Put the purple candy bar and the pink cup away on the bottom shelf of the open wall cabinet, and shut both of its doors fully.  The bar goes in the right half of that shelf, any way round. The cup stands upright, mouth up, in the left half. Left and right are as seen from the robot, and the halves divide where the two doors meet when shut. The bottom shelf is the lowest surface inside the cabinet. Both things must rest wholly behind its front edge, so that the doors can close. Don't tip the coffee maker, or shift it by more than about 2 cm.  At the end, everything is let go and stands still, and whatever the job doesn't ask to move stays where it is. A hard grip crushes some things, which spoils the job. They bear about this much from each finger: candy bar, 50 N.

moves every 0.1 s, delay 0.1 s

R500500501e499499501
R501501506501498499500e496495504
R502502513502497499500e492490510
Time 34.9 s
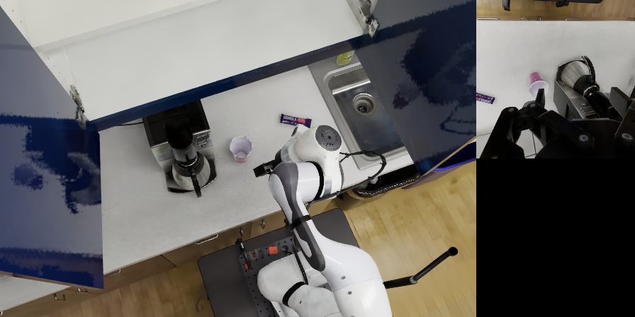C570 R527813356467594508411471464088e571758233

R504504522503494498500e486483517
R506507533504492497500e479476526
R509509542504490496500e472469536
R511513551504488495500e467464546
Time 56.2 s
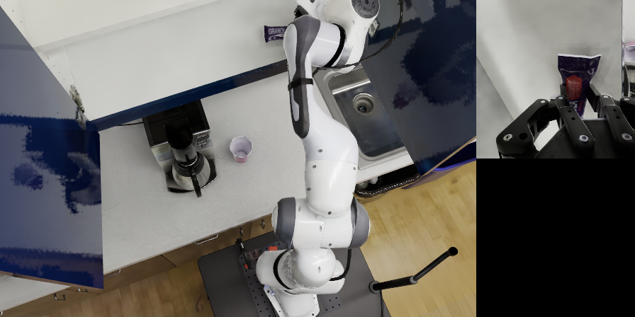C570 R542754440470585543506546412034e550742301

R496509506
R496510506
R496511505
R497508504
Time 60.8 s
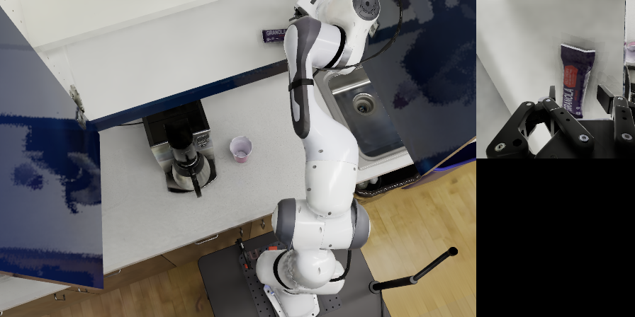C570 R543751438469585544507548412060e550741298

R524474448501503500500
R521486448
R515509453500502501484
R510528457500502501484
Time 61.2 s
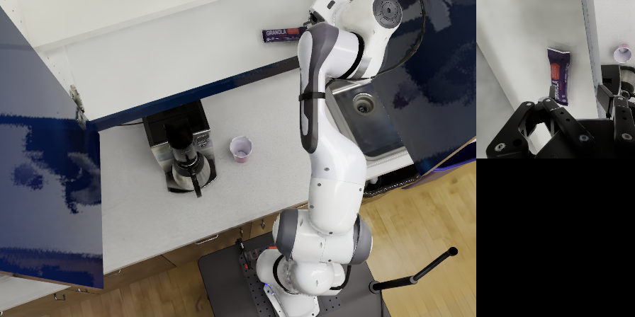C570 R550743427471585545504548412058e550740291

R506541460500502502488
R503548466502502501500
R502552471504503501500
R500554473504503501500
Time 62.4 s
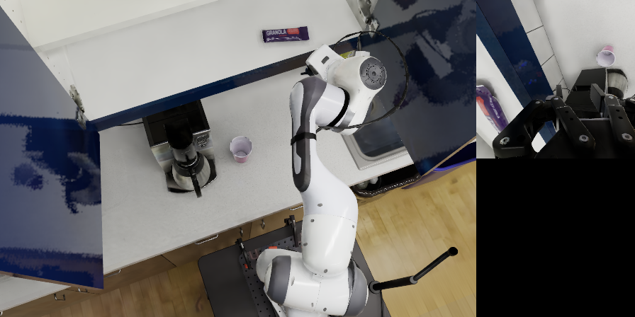C570 R551774410473586544495545411044e545740266

R499523490505501499500
R499520491505500499500
R500517492504500499500
R500515493504500500500
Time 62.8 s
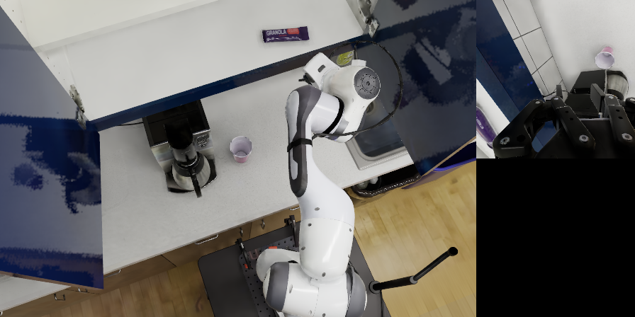C570 R550780409474585545494545411044e544741263

R500514494504500500500
R500513494505500499500
R500513494505500499500
R500510494505500499500
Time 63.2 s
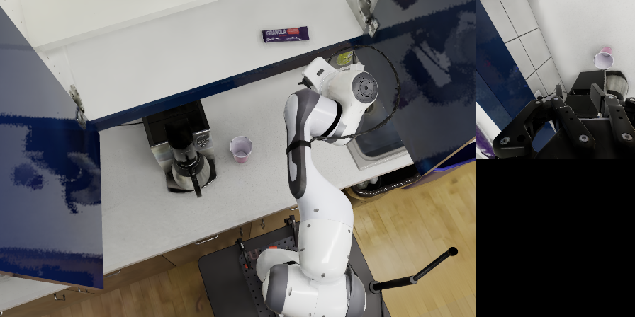C570 R549784408474585545493545411044e544741261

R501507495504500499500
R502505495504499499500
R502503496504499499500
R502503496504499499500
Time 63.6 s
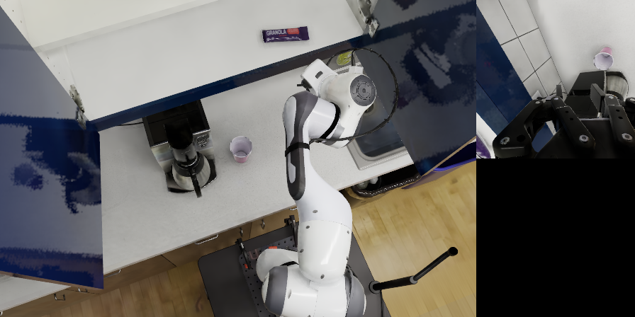C570 R549785408474585545493545411044e544742260

R502503496504499499500
R502503496504500500500
R502503496
R501502497
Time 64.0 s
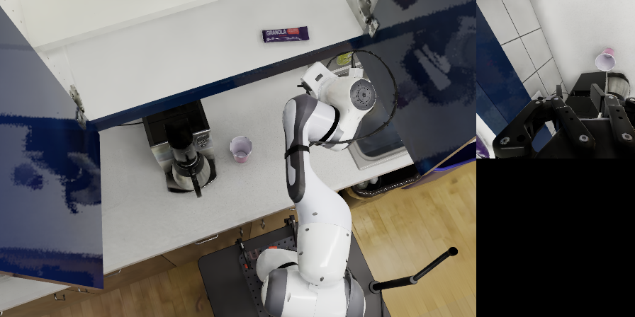C570 R550785407474584548494548412044e543742259

hold
hold
R500499502
R500499503
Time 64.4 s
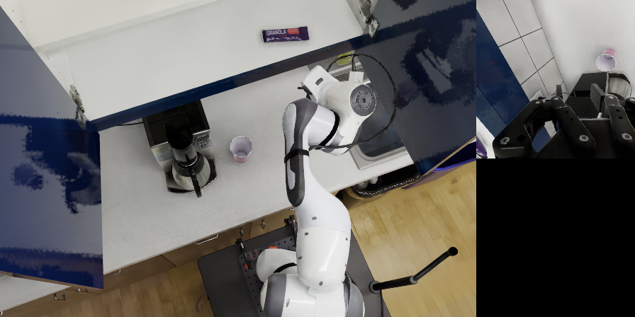C570 R550786406474583549494549413044e543742257

R500499503
R500499503
R500499503
R500499503
R500499503
R500499502
R500499502
R500500502
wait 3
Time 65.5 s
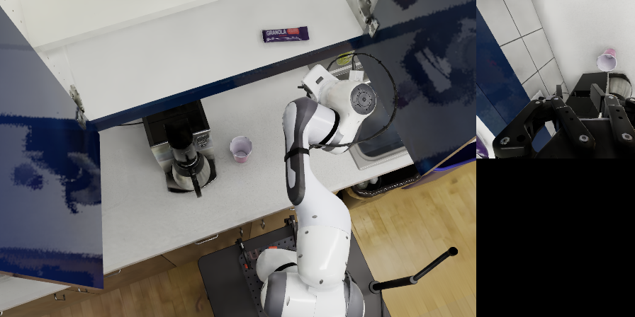C570 R550786407474583548494549413044e543742258

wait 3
R498503500499499501500e501499502
R494513504498499504500e502498508
R488529509496498508500e504495518
R481548515493497513500e507493530
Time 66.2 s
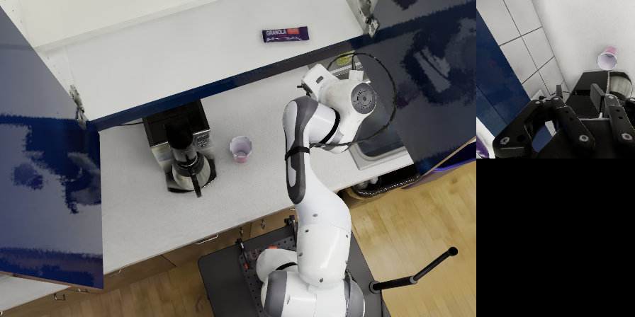C570 R549787408472583548492548413044e543742260

R475566519491497517500e510491541
R471581522489498521500e512492552
R469592523488500524500e513493560
R469599522488502525500e514496566
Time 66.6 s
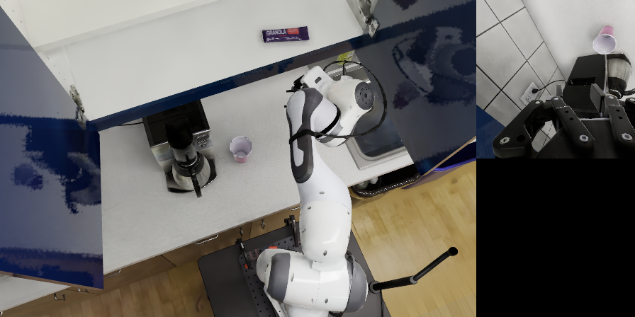C570 R541804412455580539486537408044e546740270

R470604519488505525500e515500570
R471607514488508525500e515505571
R473608508487511523500e514510570
R478606501487513521500e513514568
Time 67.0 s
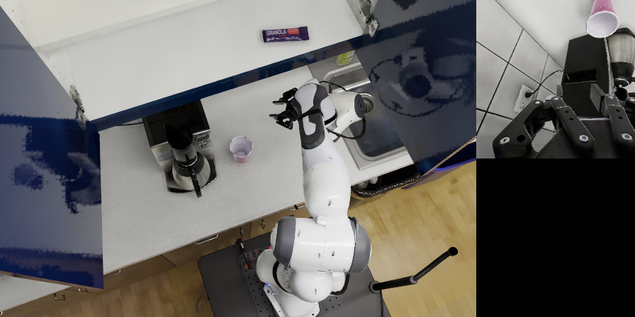C570 R531838418433567532471516406044e550740293

R482601495487515518500e512517563
R486594490487515515500e511519556
R489584486488514511500e509519549
R491571484490512508500e507518540
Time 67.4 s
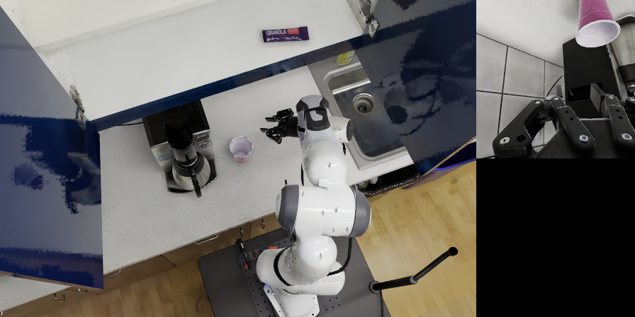C570 R526868416427559534455495411044e553745311

R493555484492510505500e505515529
R495537487495507503500e503509518
R496519491497503501500e501504507
R496506494
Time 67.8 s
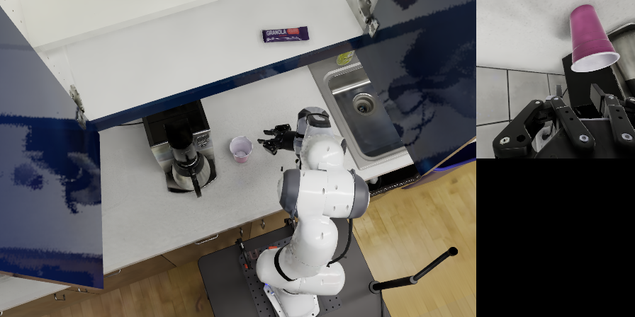C570 R526882413426557537447486416044e555750321

R497500495
R497498496
R497498496
R497498496
R497498496
R498497496
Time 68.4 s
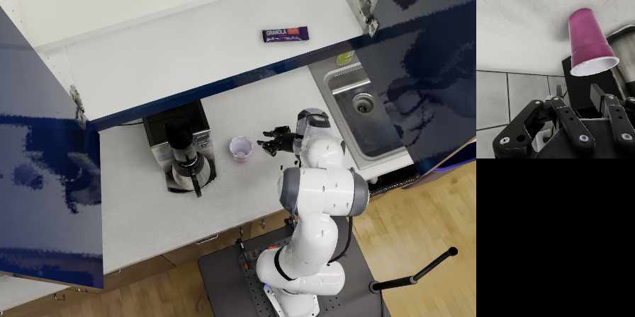C570 R525883413427557536447485416044e555750321

R499497496
R500497496
R501497497
R501498498
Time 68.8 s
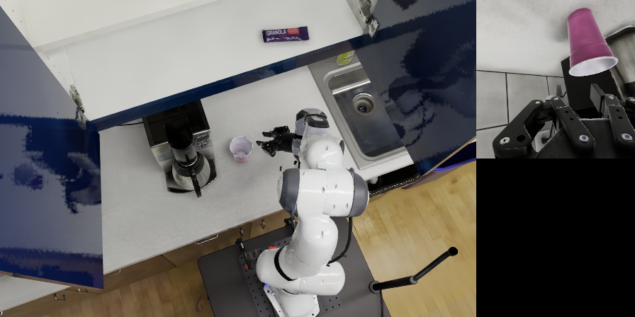C570 R524883412427558536447486416044e554750321

hold
hold
hold
hold
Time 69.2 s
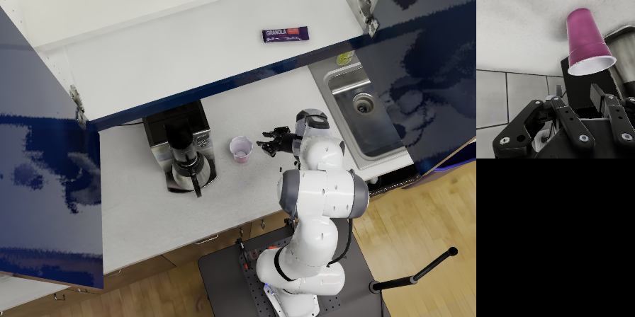C570 R525882412427558536447486416044e554750320

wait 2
R489511505
R479521509
R473529512
R469538516
R468543520
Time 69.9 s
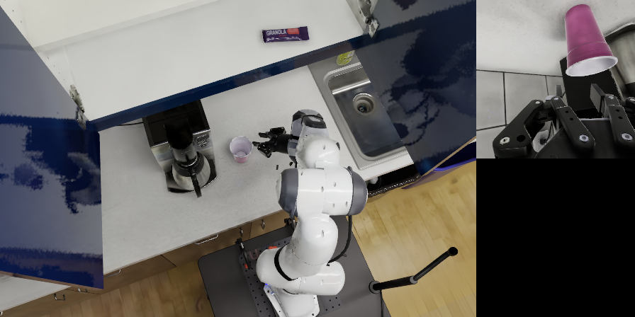C570 R518886412427557537447486416044e553752324

R470543522
R475538521
R481533519
R489523516
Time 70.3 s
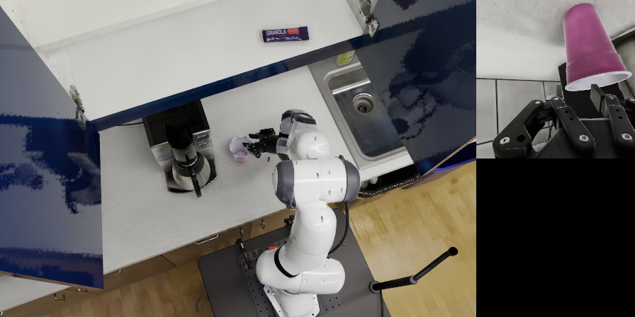C570 R510895416427557536447486416044e552757331

R495516513
R499511510
R500509508
R500508507500500499460
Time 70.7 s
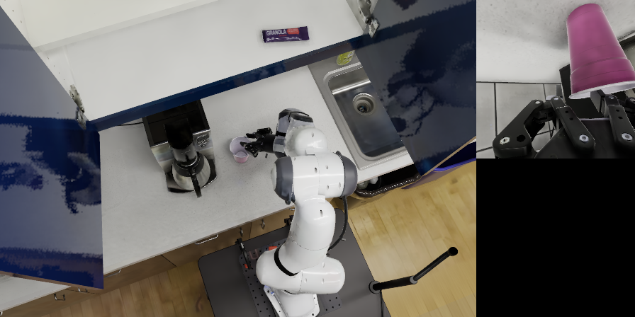C570 R509897417427557537447486416044e552759334

R499508505500500499460
R499506503500500499460
R499504502500500499470
R501502501500500500480
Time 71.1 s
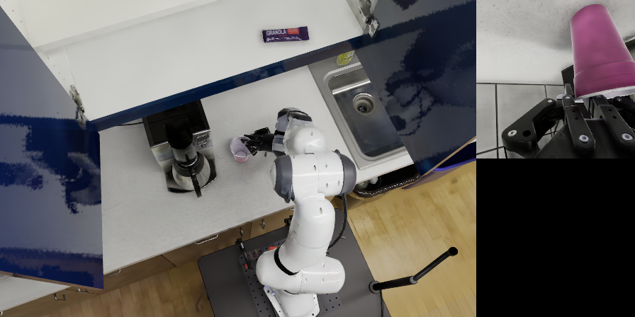C570 R508898419427558537447486416016e551760335

R502500500500500500488
R502501498499500500489
R502501498499500500490
R502492498
R502483498
R502465497
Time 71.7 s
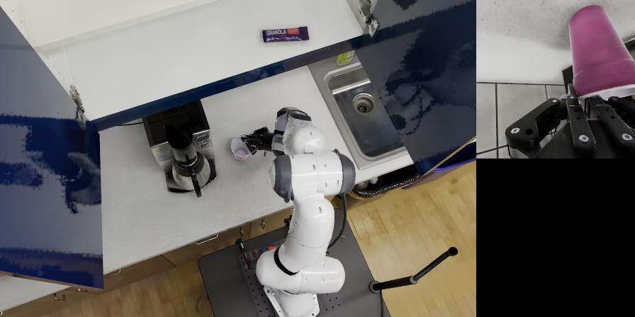C570 R508898420427558537447487416010e551760335

R501448496
R500452494499500500491
R500462490499500500492
R500477487498500500492
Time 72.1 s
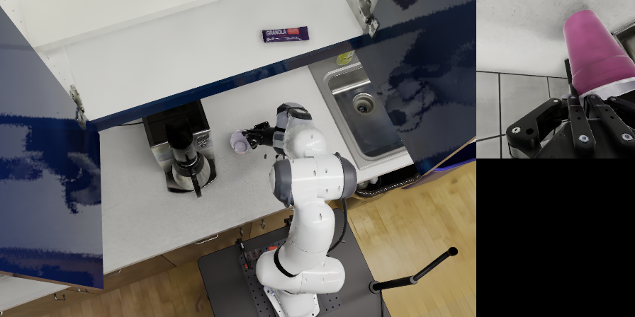C570 R509888422427557539446488417008e551757331

R500488485
R500493487497499500492
R500493488
R500492491
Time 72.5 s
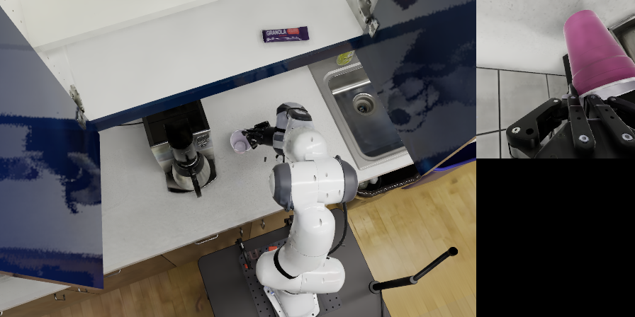C570 R509887420427558537447487417008e550754328

R500492494
R500493497
R500497499
hold
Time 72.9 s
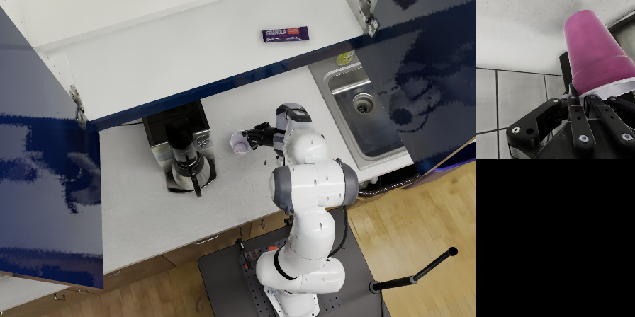C570 R509884419427558537447486417008e550753326

hold
R500502501
R500502502
R500502502
R500502502
R500502502
R500502502
R500502502
R500502502
R500502502
R500501502
R500500502
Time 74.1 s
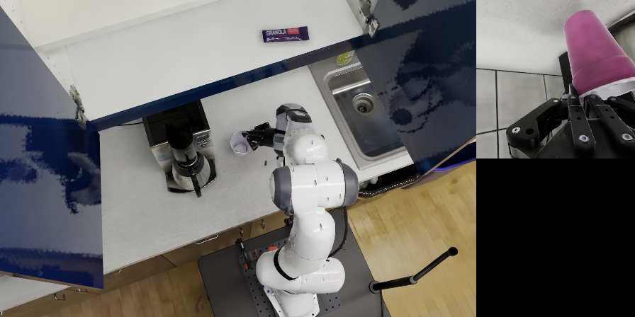C570 R509885418427558537447486417008e550753326

R499499502
hold
hold
hold
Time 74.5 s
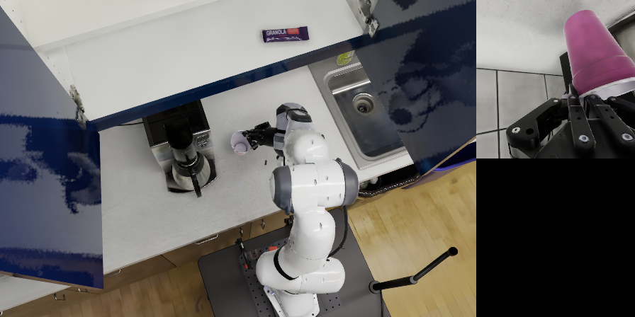C570 R509885419427558537447486417008e550753326

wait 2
R499488498
R499476498
R499452495500502500492
R500431491500504500492
R499415486500505500492
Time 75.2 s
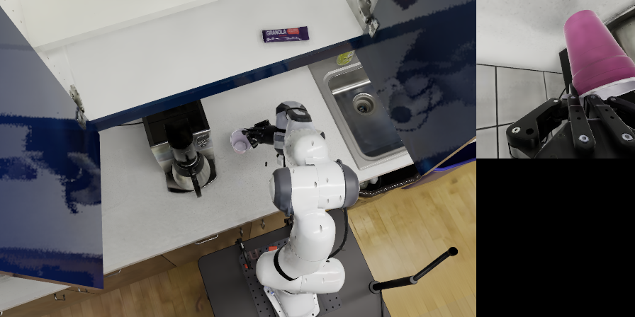C570 R509880420427558537447486416008e550751323

R499432482500504499492
R499431477499505499492
R499432474498505499492
R499426473498506499492
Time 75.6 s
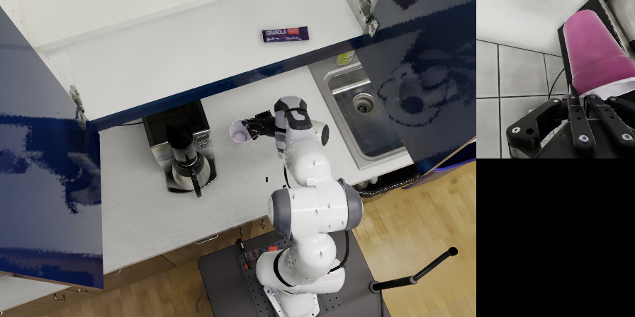C570 R509857419428557539445487418008e548743305

R497419473499507499492
R496415471499507499492
R495415469499507499492
R495416468499508500492
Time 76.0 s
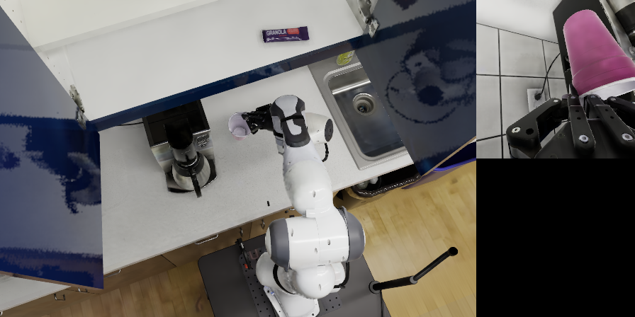C570 R508834415430558542441487420008e546740285

R493418467499508500492
R492420466499507501492
R491422466499507501492
R491422468499508501492
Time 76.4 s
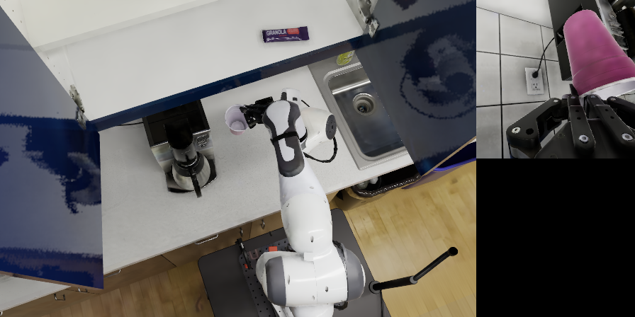C570 R506809409433558546437487424008e543741266

R490423471499509501492
R489421475499510500492
R488420479499511500492
R487420483500512501492
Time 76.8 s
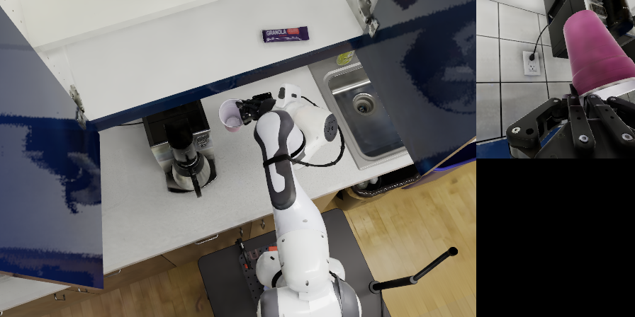C570 R503786402437558551431487429008e540745251

R486420487500513501492
R485421489499514501492
R484420492499514501492
R483420494499515501492
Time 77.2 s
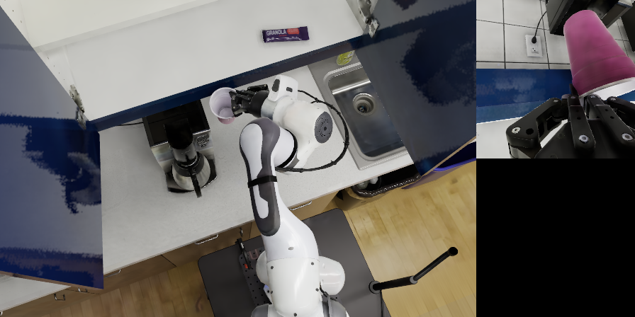C570 R498763399443558558423488437008e535749244

R481420499499515501492
R480420502499515502492
R476423513499514502492
R473426523499514502492
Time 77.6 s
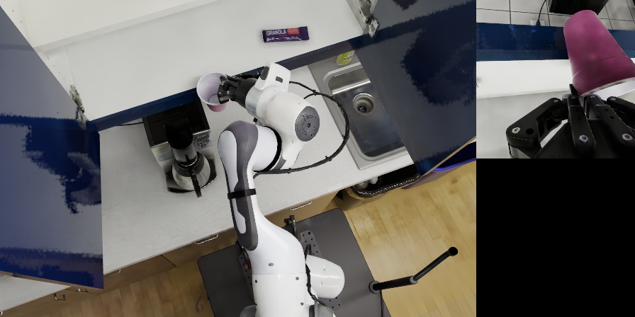C570 R492740398452558566415488449008e529749246

R473447537499510502492
R474466546499507502492
R477480552498504503492
R484485542499502503492
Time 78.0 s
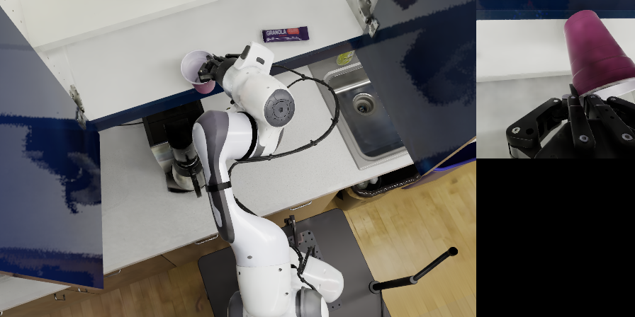C570 R485730407459560569410489457008e525747255

R485490541501501504492
R485493537502501504492
R484497534502501503492
R484498530502501503492
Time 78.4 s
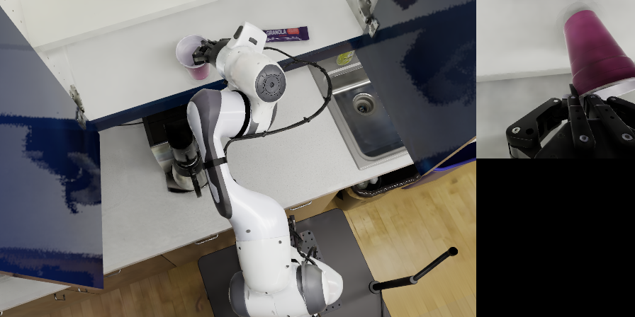C570 R481732417459560568411488457008e526744265

R486496525502501503492
R488494520503501503492
R490494515503502503492
R492496511503502502492
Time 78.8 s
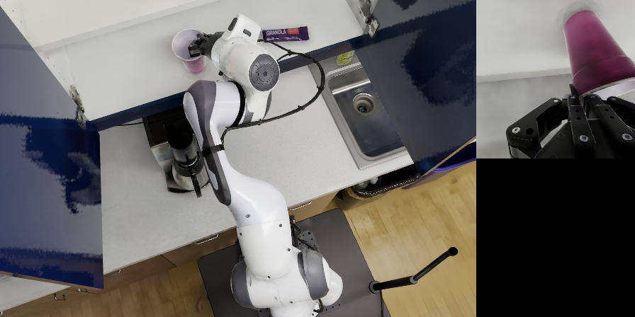C570 R479734423458560568411487456008e526743270

R493497509503502502492
R494498507503502502492
R494500507502502502492
R495501507502502502492
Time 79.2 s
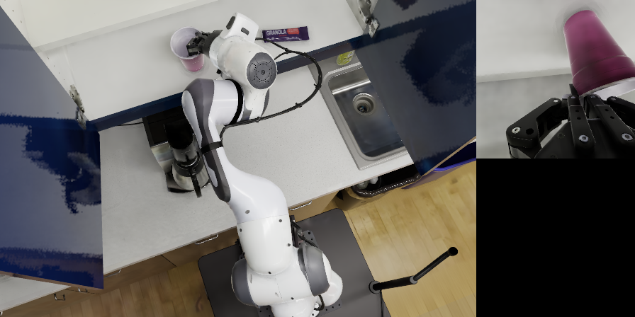C570 R478735424458560568411487456008e527742271

R496500506502502502492
R496499505502502502492
R497499504502502502492
R496499503502502502492
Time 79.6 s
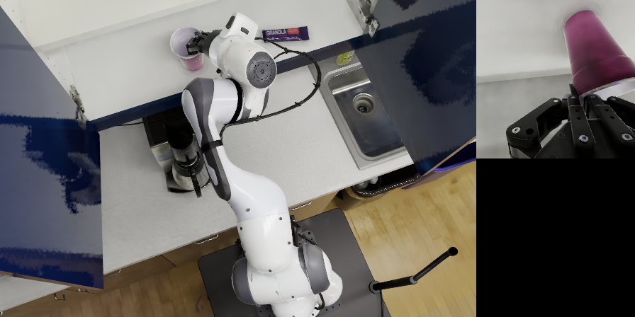C570 R478736425458560568411487456008e527742272

R496499503502502502492
R496499503502502502492
R497499502
R498499501
hold
